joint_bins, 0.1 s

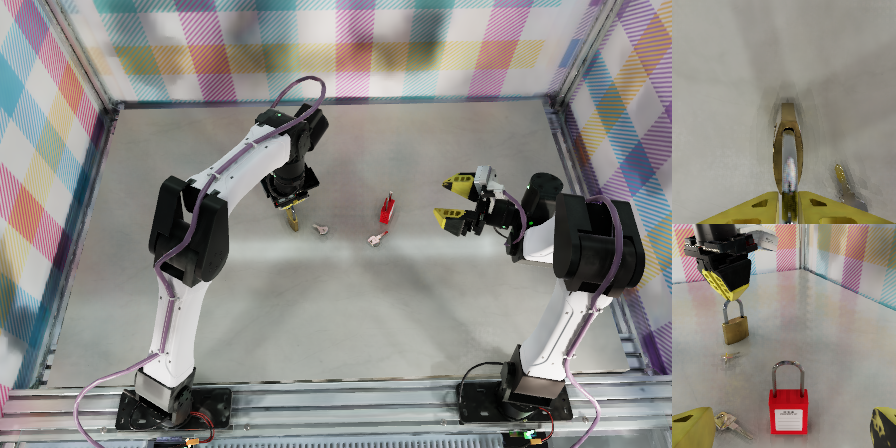R joints -10 110 37 59 -78 -13, 370 -207 128, 37 93 -6, 93 -37 -1, 64. L joints -30 126 111 -71 -7 -55, 396 104 88, 11 7 -99, 45 -90 -2, 6. Camera -174 22 948, 51 -1 -86, -2 -100 0

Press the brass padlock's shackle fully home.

128 128 128 128 128 128 177 128 128 128 128 128 128 0
